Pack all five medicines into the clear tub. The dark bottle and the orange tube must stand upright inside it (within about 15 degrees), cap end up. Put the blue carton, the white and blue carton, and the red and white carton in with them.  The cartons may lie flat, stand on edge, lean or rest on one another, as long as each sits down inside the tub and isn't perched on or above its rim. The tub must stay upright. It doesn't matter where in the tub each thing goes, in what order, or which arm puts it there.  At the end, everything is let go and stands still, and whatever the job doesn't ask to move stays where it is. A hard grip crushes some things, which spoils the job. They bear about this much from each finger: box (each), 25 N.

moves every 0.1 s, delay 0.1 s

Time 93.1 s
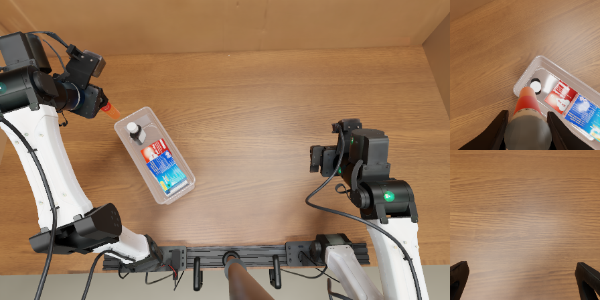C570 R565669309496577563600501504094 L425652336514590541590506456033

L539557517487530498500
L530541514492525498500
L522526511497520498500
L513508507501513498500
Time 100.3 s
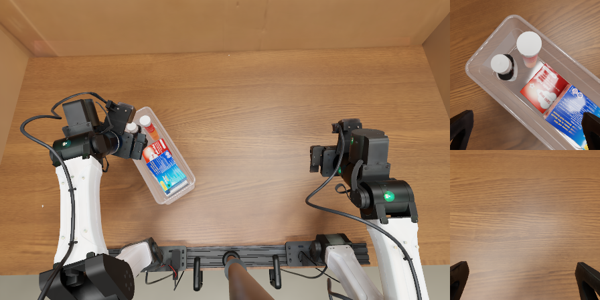C570 R565669309496577563600501504094 L427676316503585552599504488094

L474475457513459498500
L473477456513458497500
L477484464509464497500
L481490472506470497500
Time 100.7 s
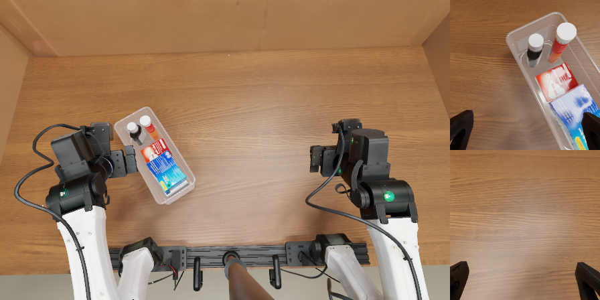C570 R565669309496577563600501504094 L422670304485579559597502522094

L486495484503481498500
L490497490502488499500
L493496495502493500500
L495496496501496501500
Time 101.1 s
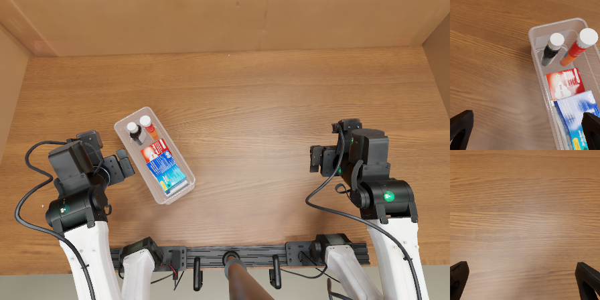C570 R565669309496577563600501504094 L419670301479579558593499536094

L496496496501497501500
L496496496501497502500
L497496498502498501500
L498497498
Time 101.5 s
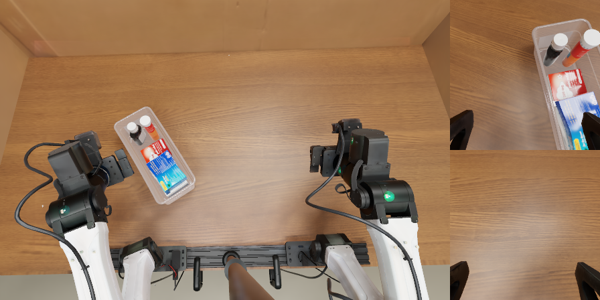C570 R565669309496577563600501504094 L419669300477578558592499538094

hold
hold
hold
hold
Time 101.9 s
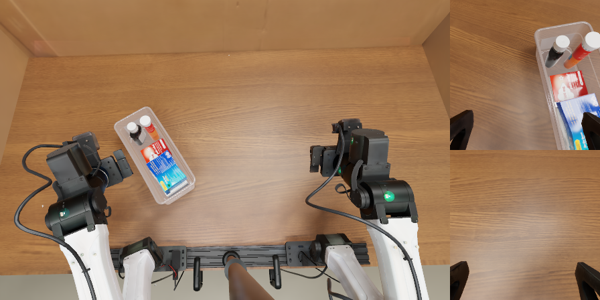C570 R565669309496577563600501504094 L418669300476578558592499539094

hold
hold
hold
hold
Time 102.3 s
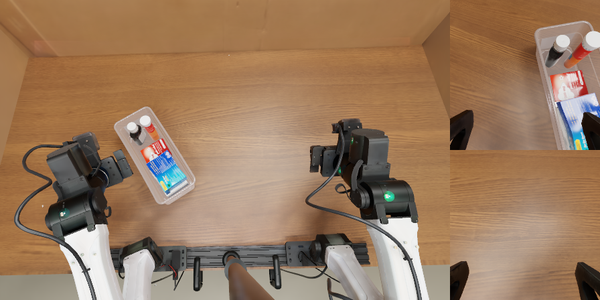C570 R565669309496577563600501504094 L418669300476578558592499539094

hold
hold
hold
hold
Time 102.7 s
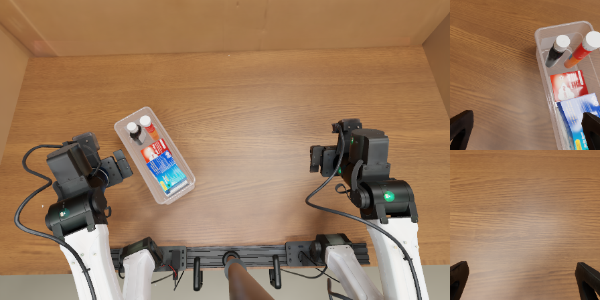C570 R565669309496577563600501504094 L418669300476578558592499539094

hold
hold
hold
hold
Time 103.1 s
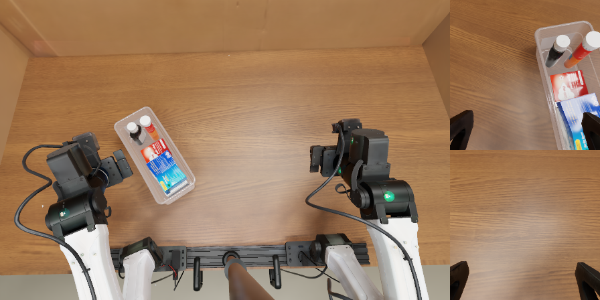C570 R565669309496577563600501504094 L418669300476578558592499539094

done
